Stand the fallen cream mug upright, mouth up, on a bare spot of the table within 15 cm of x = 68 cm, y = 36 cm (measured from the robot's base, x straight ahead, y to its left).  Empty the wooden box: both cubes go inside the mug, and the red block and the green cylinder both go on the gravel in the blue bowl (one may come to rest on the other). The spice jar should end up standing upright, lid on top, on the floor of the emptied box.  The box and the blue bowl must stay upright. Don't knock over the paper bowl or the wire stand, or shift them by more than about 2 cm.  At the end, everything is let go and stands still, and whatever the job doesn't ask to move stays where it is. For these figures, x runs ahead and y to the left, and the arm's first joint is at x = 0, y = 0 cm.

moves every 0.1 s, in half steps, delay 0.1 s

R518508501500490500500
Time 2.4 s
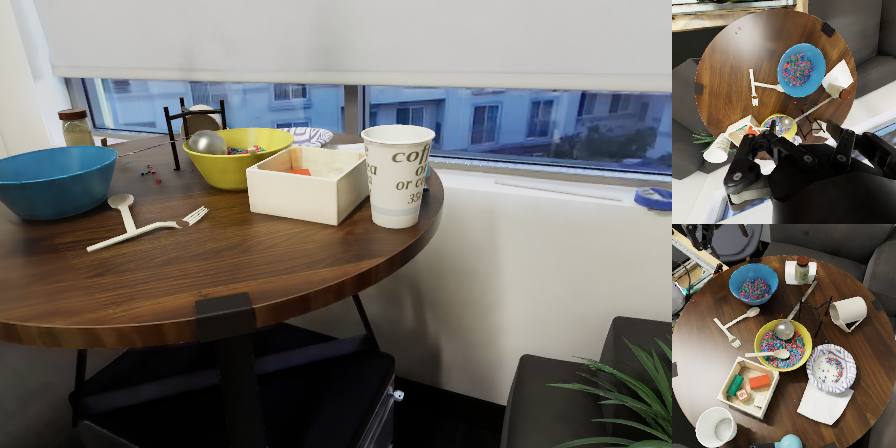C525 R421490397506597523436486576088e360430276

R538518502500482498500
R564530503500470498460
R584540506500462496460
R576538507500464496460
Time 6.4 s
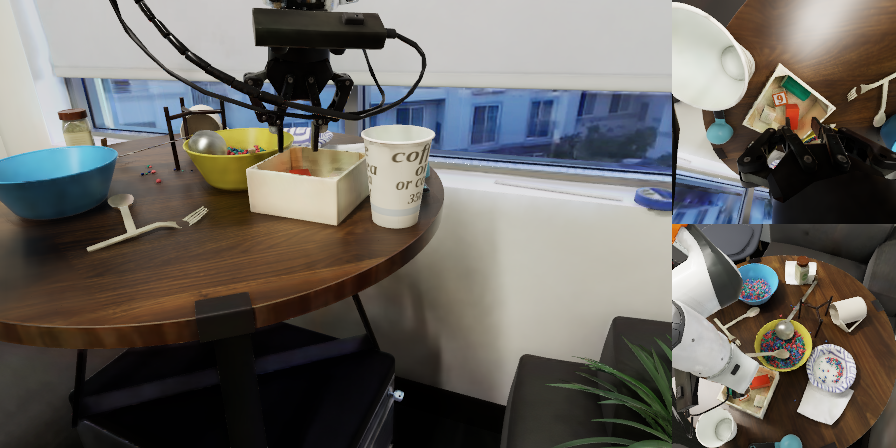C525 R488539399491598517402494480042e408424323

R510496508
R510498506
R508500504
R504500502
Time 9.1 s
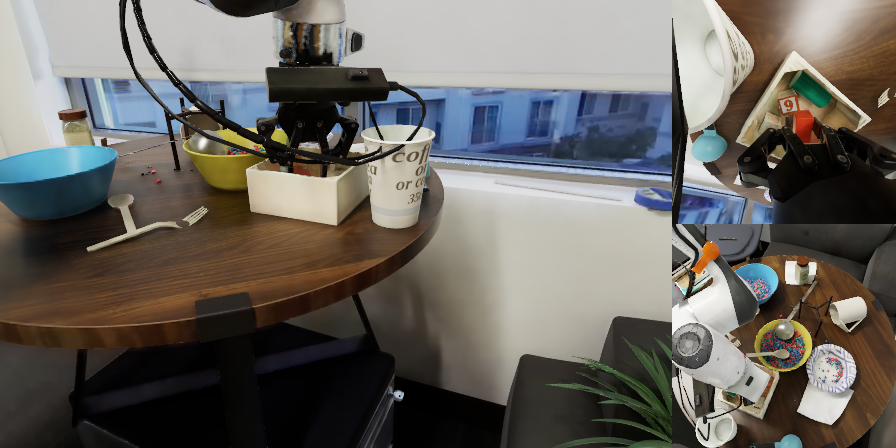C525 R490554403493598516402496480042e413428332

R488500503
R490500500
R492500498
R494498498
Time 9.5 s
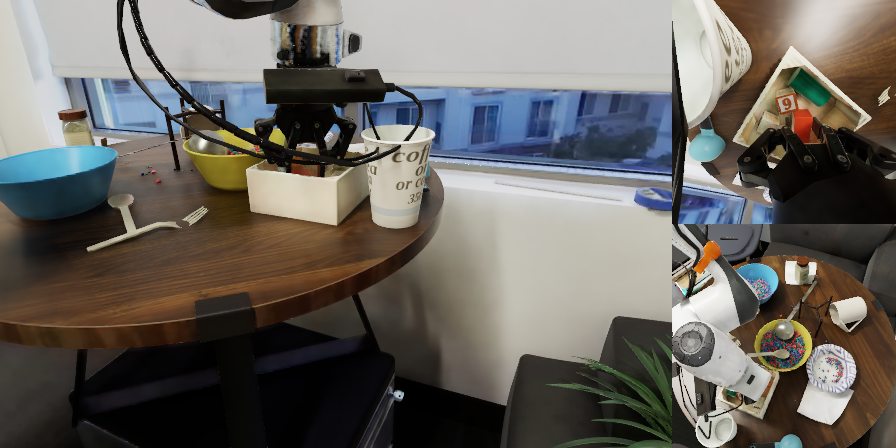C525 R489554403493599516402496481042e413428332

R496496498
R498494498
R498494498
R498494498
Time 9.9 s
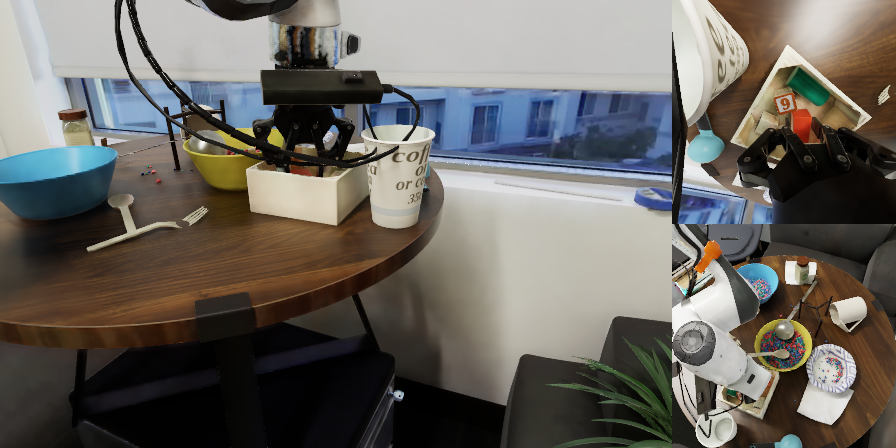C525 R489554403493598516402496482042e413428332

R498496496
R500498498
hold
hold
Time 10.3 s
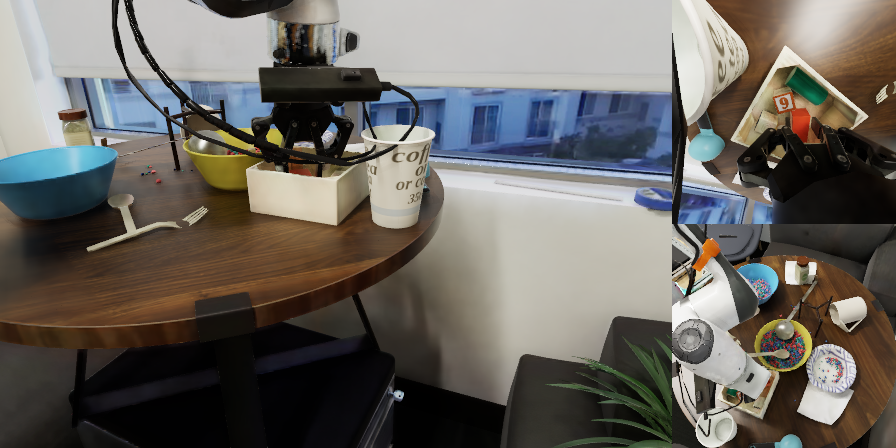C525 R488554403493598516402496482042e412428331

hold
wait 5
R502502498498500500460
R502502498498500500460
R502502498498500500462
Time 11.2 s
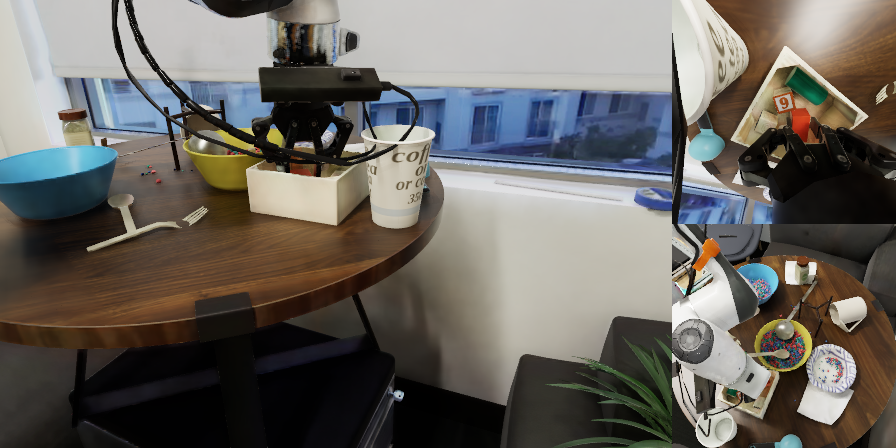C525 R488554403493598516402496482030e412428331

R502502498498500500470
R502502498498500500471
R502502498498500500471
hold
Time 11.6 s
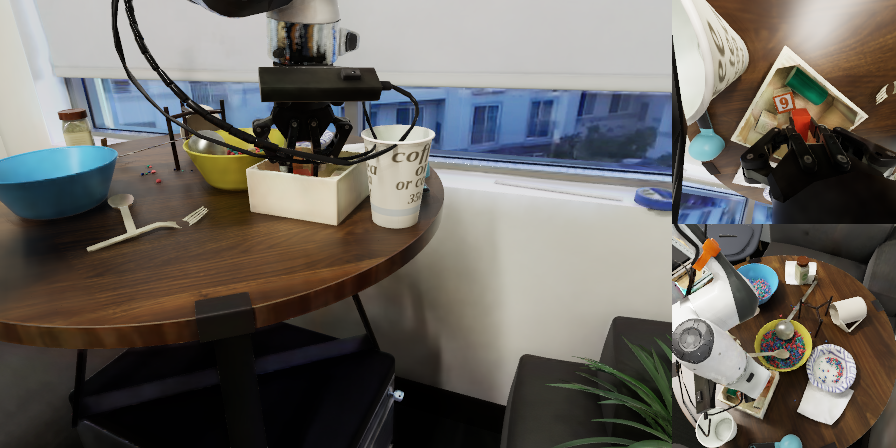C525 R488554403493598516402496482030e412428331

hold
hold
hold
R502480496
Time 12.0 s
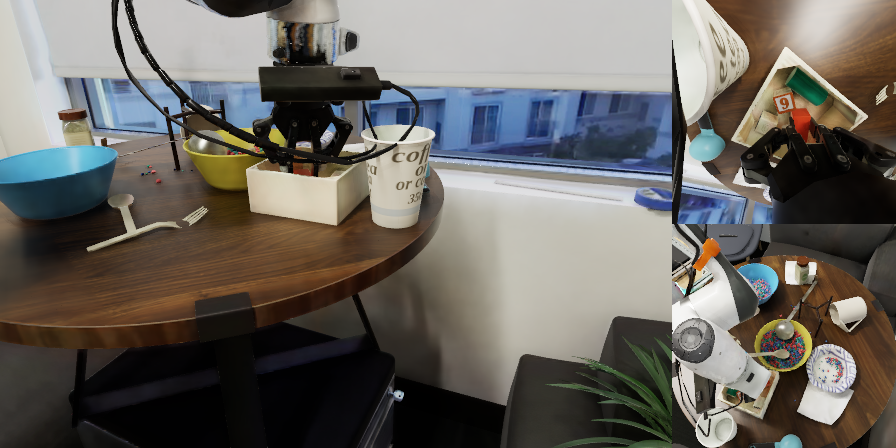C525 R488554403493599515402496482030e412428331

R502458494
R502424494
R500394498
R486366501
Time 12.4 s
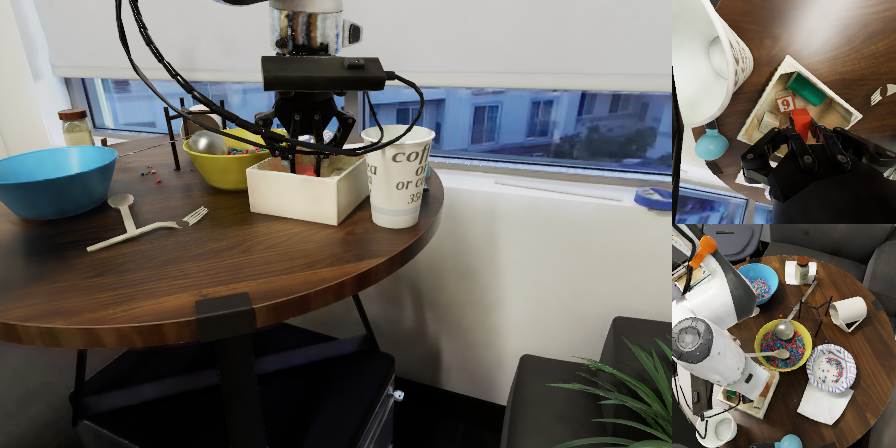C525 R490548402493599513402495482030e411427329

R472350501
R448356500
R428366501
R438410503
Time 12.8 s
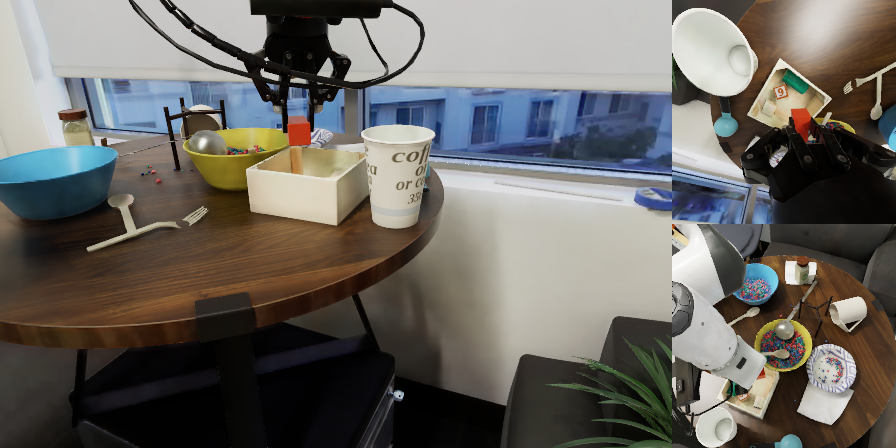C525 R486528402493599514402495482030e405423321

R454448502
R472480499
R482498499
R486500501
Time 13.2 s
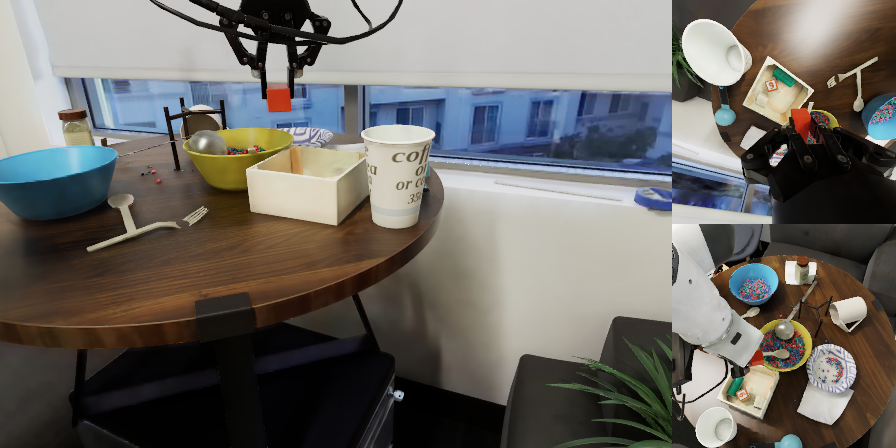C525 R482522402493599514402495483030e401421315

R488496503
R490494504
R492492502
R496494500
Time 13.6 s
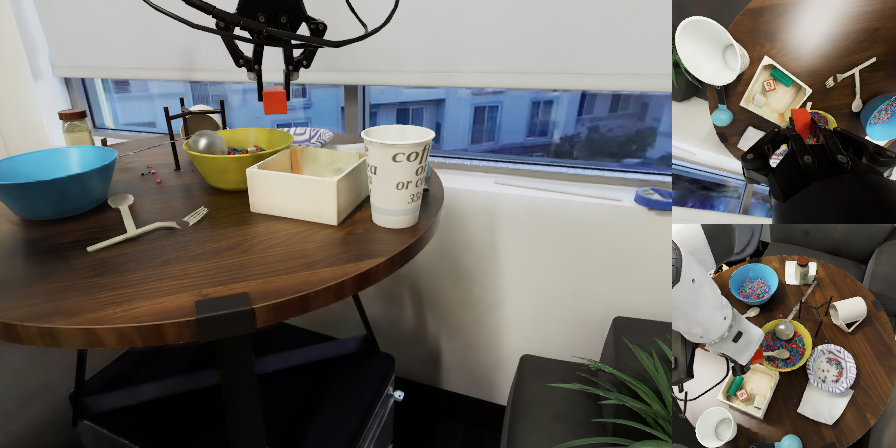C525 R480522402492599514402495482030e401421315

R500496498
hold
R504502500
R504502502
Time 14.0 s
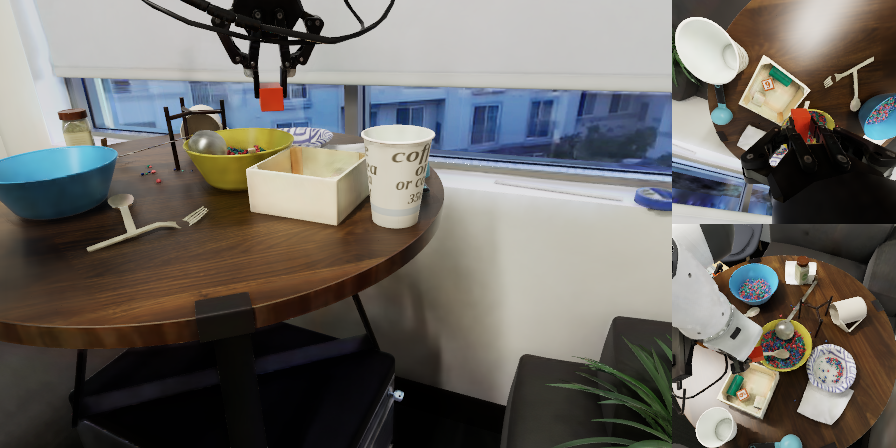C525 R480521401492599515402495482030e400421314

R504502504
R504502504
R502502504
R502502504
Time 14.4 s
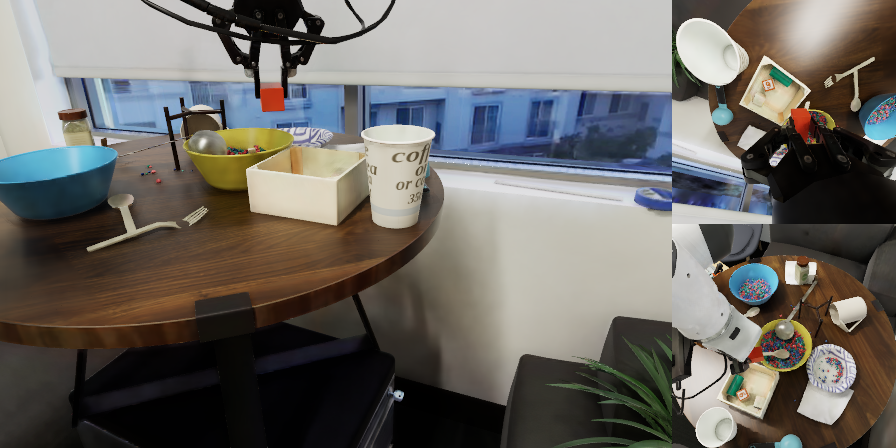C525 R480521402493599515402496482030e400421314

hold
hold
R474498499
R446492498
R418490496
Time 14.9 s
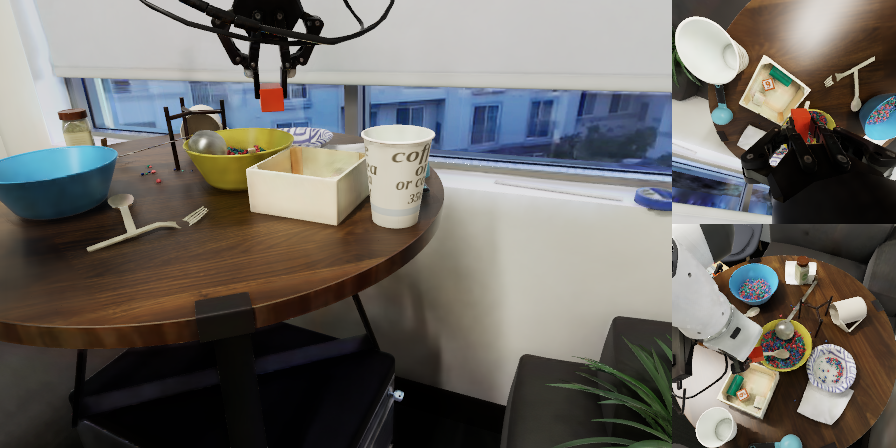C525 R477522402492599515402495482030e398421312

R401488490
R393486487
R417490484
R417492484
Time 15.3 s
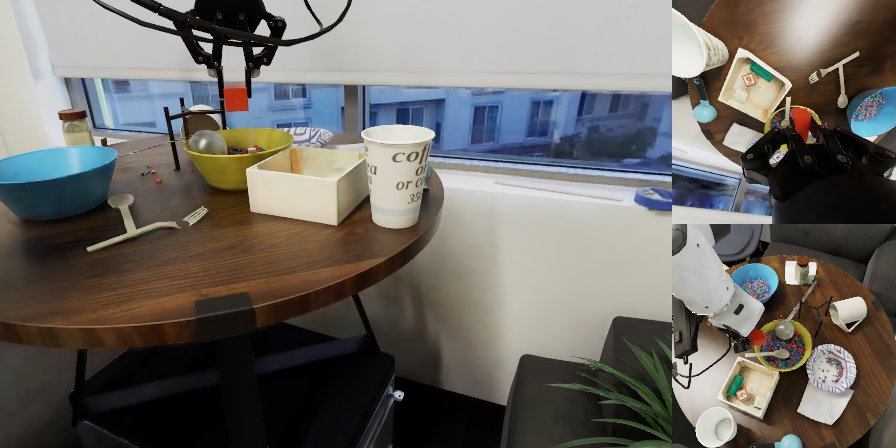C525 R463520402491598515402494482030e393420307

R415494484
R405496484
R423496485
R419494486
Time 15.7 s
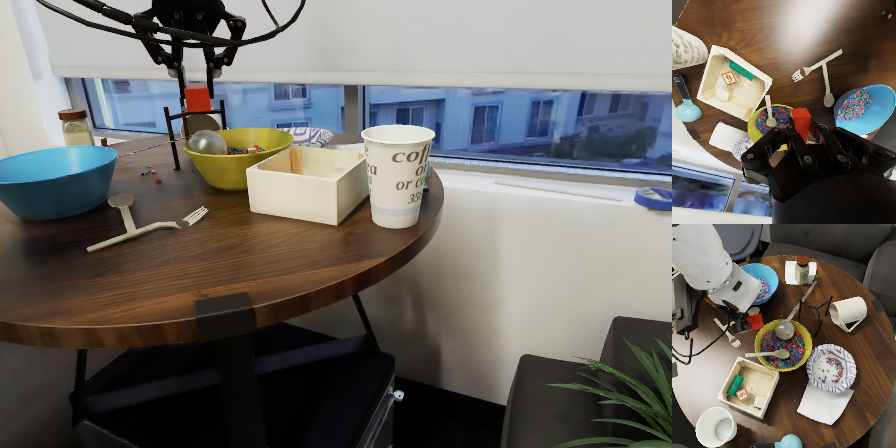C525 R451521401491598515402494482030e388420300

R417494486
R407494486
R423494489
R419494488
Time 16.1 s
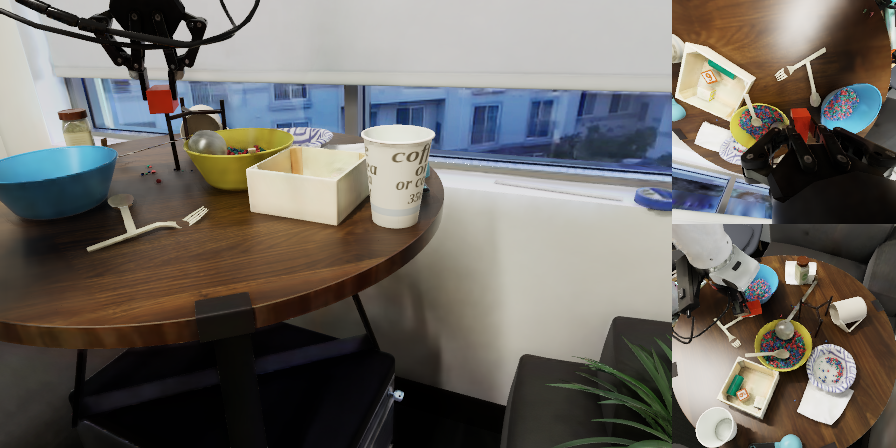C525 R441520400492599514402495482030e384421295

R415494488
R405496488500500498490
R422494492
R418494492
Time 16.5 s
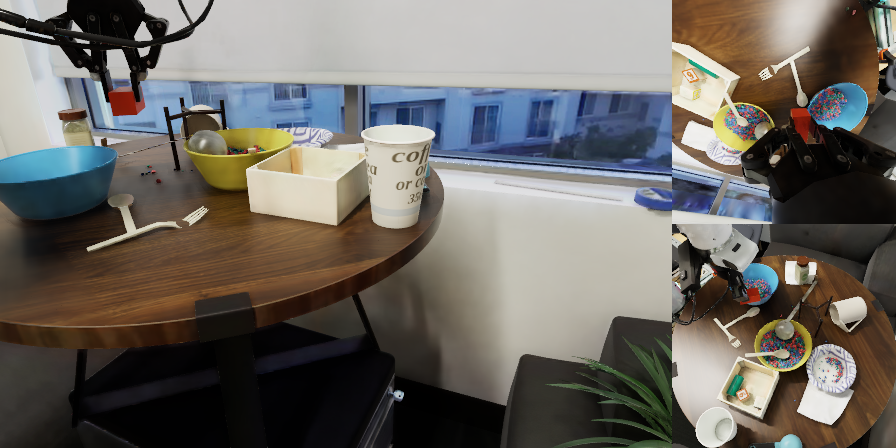C525 R429521399493599514402496481030e380422289

R412494492
R399494490
R416494494
R412500492
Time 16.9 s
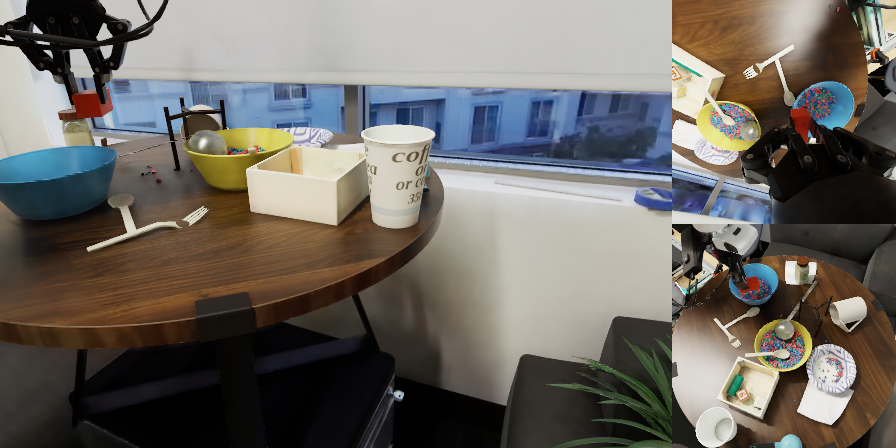C525 R417521398495599513402498481030e376424283

R409508490
R399516490502500506490
R418514494
R428530495
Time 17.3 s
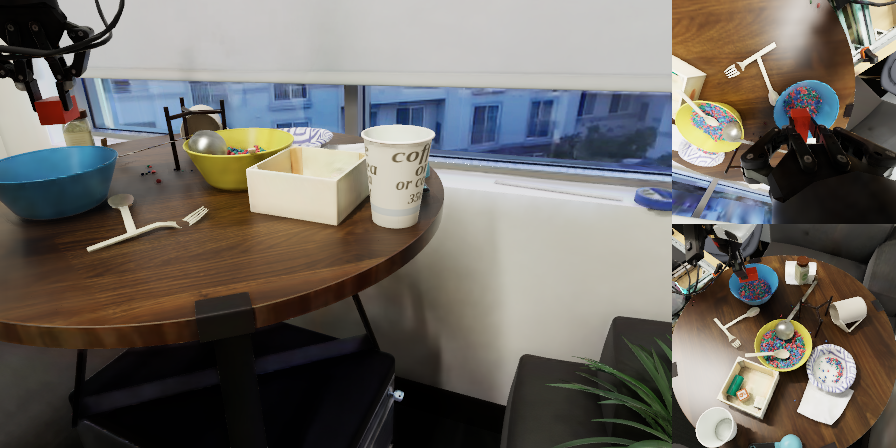C525 R406524397495599513402497481030e375425279

R434548497
R432564495
R444552497
R456558502
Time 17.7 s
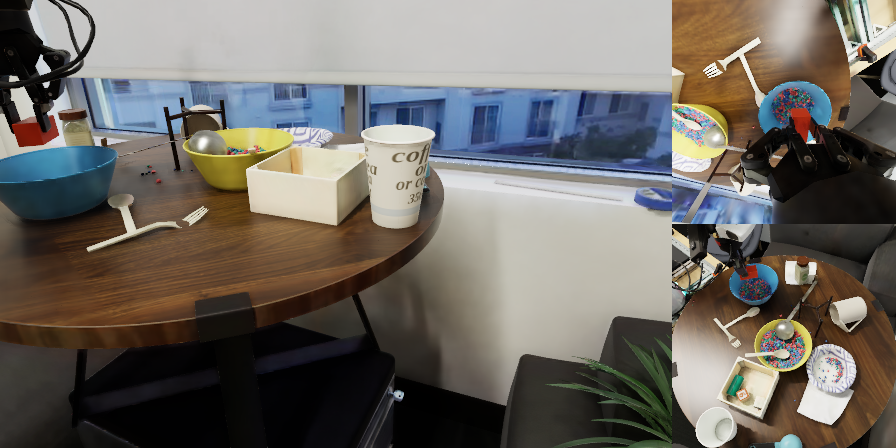C525 R399532396495599514402498481030e375425279

R466560510
R471564513
R471560513498500506490
R473552515498500506490
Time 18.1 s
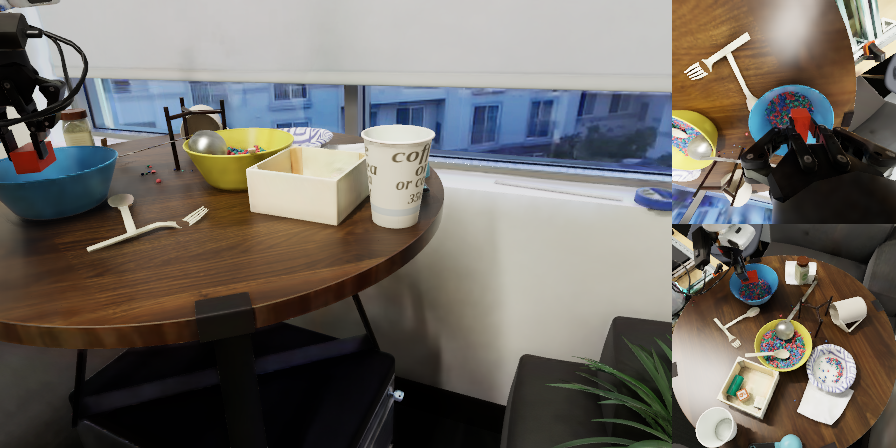C525 R398541396495599514402498481030e376424283

R475542517500500506490
R477534515500500506490
R477528513500500506490
R477524513
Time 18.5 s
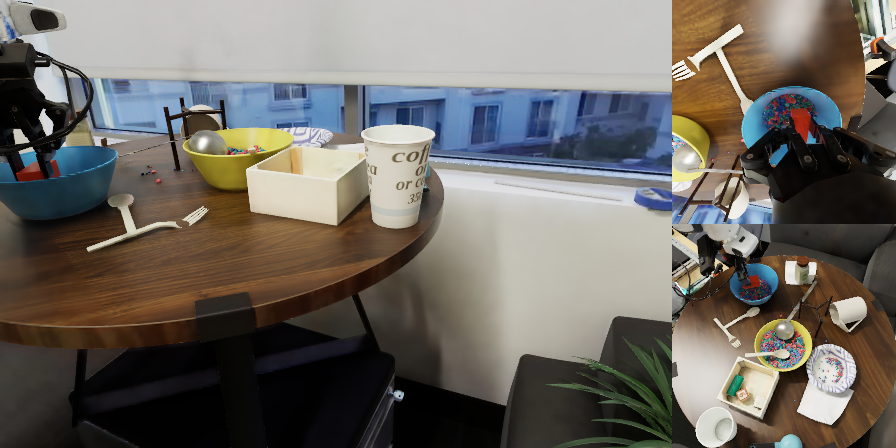C525 R397546396495599514402498481030e378422288

R477518513
R476518511
R476518511
R478518511
